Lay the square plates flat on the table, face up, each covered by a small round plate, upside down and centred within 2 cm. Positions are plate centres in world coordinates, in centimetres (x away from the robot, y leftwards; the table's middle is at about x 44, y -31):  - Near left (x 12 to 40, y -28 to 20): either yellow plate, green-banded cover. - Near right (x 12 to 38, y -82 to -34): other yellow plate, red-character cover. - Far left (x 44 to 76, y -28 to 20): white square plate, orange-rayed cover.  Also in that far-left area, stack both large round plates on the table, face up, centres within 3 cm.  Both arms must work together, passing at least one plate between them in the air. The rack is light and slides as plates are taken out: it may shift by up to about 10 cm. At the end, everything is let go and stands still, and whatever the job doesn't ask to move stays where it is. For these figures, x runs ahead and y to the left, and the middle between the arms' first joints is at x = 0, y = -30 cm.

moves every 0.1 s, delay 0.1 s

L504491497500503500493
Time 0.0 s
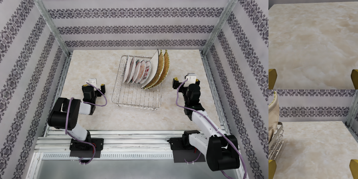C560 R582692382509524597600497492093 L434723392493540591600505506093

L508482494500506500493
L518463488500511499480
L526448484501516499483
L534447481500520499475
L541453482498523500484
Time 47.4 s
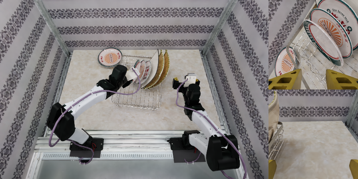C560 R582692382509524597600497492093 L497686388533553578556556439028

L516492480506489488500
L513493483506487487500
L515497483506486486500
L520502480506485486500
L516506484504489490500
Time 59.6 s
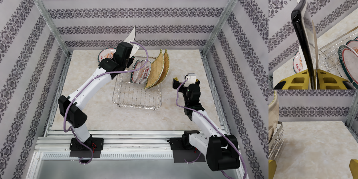C560 R582692382509524597600497492093 L491658406512549586577551461004

L471477495505505505497
L470478495505505505497
L471480494505506506497
L467482496504507507497
L474478495506506505497
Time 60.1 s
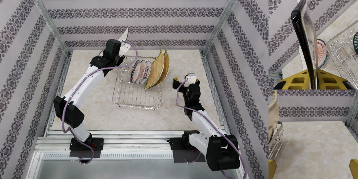C560 R582692382509524597600497492093 L476662412507553584570557458004

L475478495506506505497
L476480495506507506497
L472481498506507507497
L478478497507506504497
L479478498508506505497
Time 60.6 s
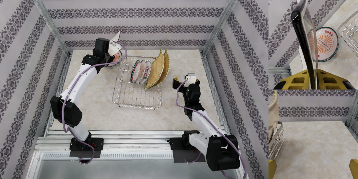C560 R582692382509524597600497492093 L461667416502558582563563454004

L480479500509507505497
L476482503509507506497
L483476501510506504497
L483475504511506505497
L484478506511507506497
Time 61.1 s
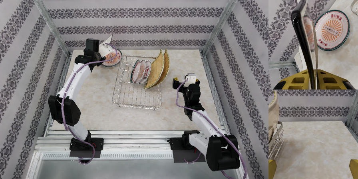C560 R582692382509524597600497492093 L448672418498561579557566451004

L478484509510508507497
L484483507510506505497
R495499494500501501483 L484486509509506506497
R490498489500502503483 L485491512509507507497
R487497483500503504490 L482497515508508507497
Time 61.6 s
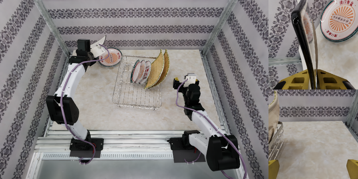C560 R580692381508524597600497493076 L437674421495560580549571450004

R493499485499504504500 L487498513507506506497
R491503480498507506465 L486501514507506506497
R485507475496509507465 L486501515507507507497
R476506469496510509482 L481502518507508508497
R489507475496511507500 L486497516508507507497
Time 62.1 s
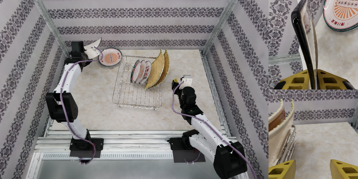C560 R569687374504522598600505494042 L424682425491561579542574447004

R493507479496514507483 L486499515507506507497
R490504481496516507483 L487500516508507507497
R479499478498515509491 L483502519508508508497
R488495486499513507500 L489498516508507506497
R491496489499516507500 L490500515507506507497
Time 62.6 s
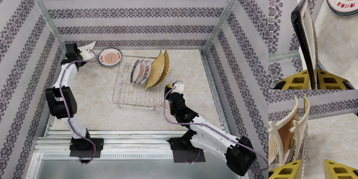C560 R556688366507525597598515489025 L412690429487562578535576445004

R486499490498516506500 L493501516507507507497
R473495488499514508500 L491503518508507507497
R470496492500514509500 L488511519507507508497
R473502496500516508500 L487516518507506508497
R482502498501515506500 L493511517507506507497
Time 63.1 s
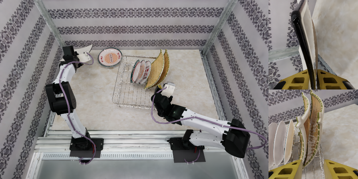C560 R542687365514529595594525478025 L403700433483562577527578443004

R488505503501513505500 L500510517508506506497
R495507506501512503500 L504506517509506505497
R496507509501510502500 L505504517510506505497
R499504506501508500500 L506497514510505504497
R504504507501506499500 L507495512509505503497
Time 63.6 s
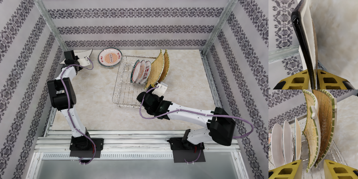C560 R535690368520531593590533470025 L400712435482562576522578441004

R506503508502505498500 L508493511509504502497
R506504510501505498500 L509493512510504502497
R505505510501505498500 L510495511509504502497
R505506509501504497500 L510495510508504501497
R503505508501503497500 L510492509508504501497
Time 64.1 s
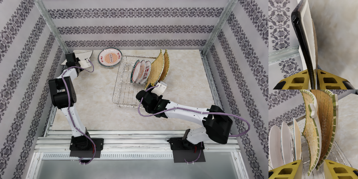C560 R535692370523531592588535467025 L400717436482561577520579442004

R504505508500502497500 L510490509508503501497
R505507508499502496500 L511490509508503501497
R506509508499501495500 L511491509508503501497
R505509505498501495500 L511490508507504501497
R504509502498500494500 L511488507507504501497
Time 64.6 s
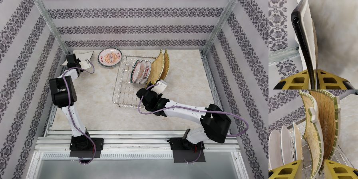C560 R536691374524529593586538466025 L399719437482561577520579443004

R504511500497500494500 L511486507507503501497
R504511500497500494500 L511486507507503501497
R505511499497500493500 L511486507507503501497
R505511499497501493500 L511486507507503501497
R505510499498501494500 L511486507506503501497
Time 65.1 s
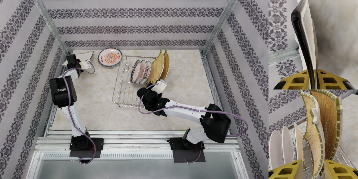C560 R536692374523529593587537467025 L399719437482560578519580443004

R504508499498501496500 L508485506506503501497
R504504499499501497500 L507486505505502501497
R503501500 L506489503503502500497
R503500499 L505491502
R502500499 L502492500
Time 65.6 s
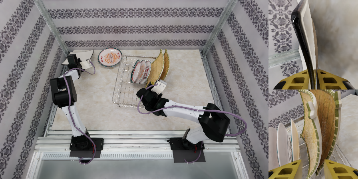C560 R536694374524530592588534466025 L401718439483557581518582446004

R502500499 L500492500
R502500499 L500492500
L499493500
L499493500
L499493500
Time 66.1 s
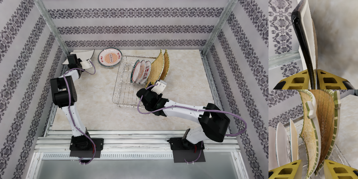C560 R536694374525530592588533466025 L401718439483557581518582446004

L499493500
L499494500
L499496500
hold
hold
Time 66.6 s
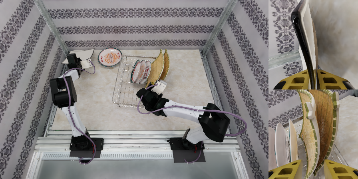C560 R537694373525530592588532465025 L401716439483555581517583447004

hold
hold
hold
hold
hold
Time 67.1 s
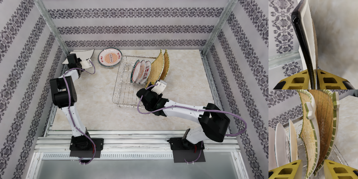C560 R537694373525530592588532465025 L401716438483556581518582446004

hold
hold
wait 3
R502502505 L501514501
R504505510 L501528503
R507508516 L501527503
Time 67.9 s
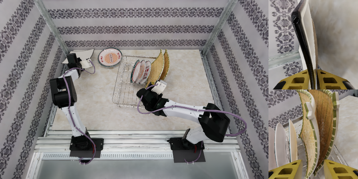C560 R538694374527530592588532464025 L401715439483556581518583447004

R505509520 L501527502
R499507516500497502500 L501531500498500500514
R493503511500496502500 L501534498497500500506
R491500506501495503500 L502541496496500499517
R491500504500496503500 L503551492493500499510
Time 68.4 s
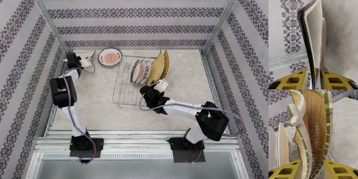C560 R541696378529529591587531462025 L401711442482549585516587454016

R492501504500496502500 L504567487491500498511
R493500504500496502500 L505581483490500498500
R494500503500497502500 L505578484489500498500
R498503510 L506574483489500498500
R501505516 L506565483491500498500
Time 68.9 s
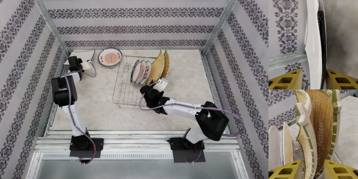C560 R540696379526530592588533465025 L401720440482549585516587453027

R503507522 L509555476492500498500
R501505524 L512555468490500498500
R498500518 L514548461489500498500
R496495511502498502500 L514533459491499498500
R494491506503498502500 L512504464494500499500
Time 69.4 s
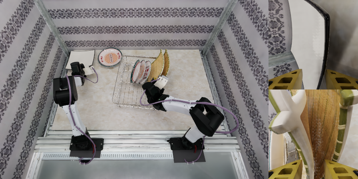C560 R542701386527532591588530464025 L404729432484552584516585450027

R494491504503499502500 L509484471496501499500
R496492503 L508483473495501499500
R497493502 L510496468491502498505
R497494502 L514513461485504497505
R497494502 L516522459482505496500
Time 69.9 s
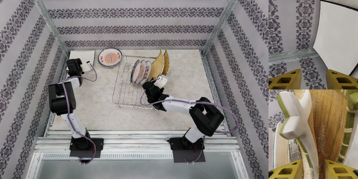C560 R541700386526530592588531465025 L406703429484538591513592464031

R497495502 L513534465481505496500
R498495501 L514533465483506496509
R499498501 L516533462483507496509
L519528457483508496505
L515529465484506497500
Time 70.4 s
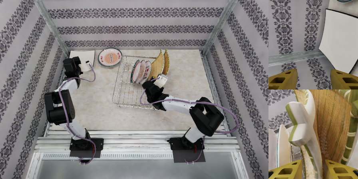C560 R541699387525530592588532465025 L411692421491537592511593464040

L516528466485506497508
L517533464484507496508
L519534460483508496500
L516534465484507496500
L515535469484507497508
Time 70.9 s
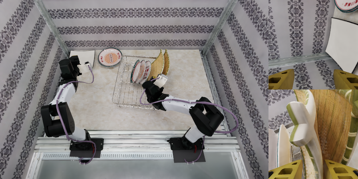C560 R541699387525530592588532465025 L416679412498532595508595469048

L513542473482506496508
L512547474481506496505
L510547476482505496500
L508548478482504496500
L506549481482503496500
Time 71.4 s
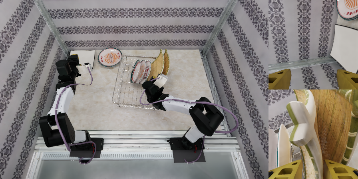C560 R541699387525530592588532465025 L420674406504530595505595470056

L504552484482502496500
L503552485482501497500
L503551485482501497500
L503549484483501497500
L504548484483502496500
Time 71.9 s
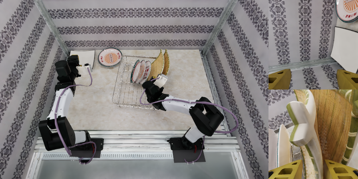C560 R541699387525530592588532465025 L421672404506530595505595470056

L503550486483502496500
L502553488482501496500
L500556490482500496500
L500555491482500497500
L499554491483500497500
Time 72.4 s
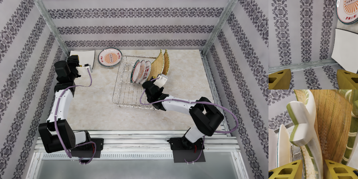C560 R541699387525530592588532465025 L422671403507530595504595470056

L499554491483500497500
L499549492484500497500
L499536495488500497500
L499524498492500498500
L500515499495500499500
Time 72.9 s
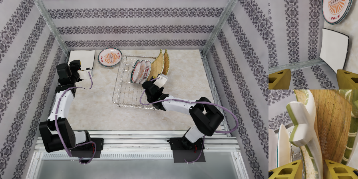C560 R541699387525530592588532465025 L422682400508541591506591458056

L500507500
hold
hold
hold
hold
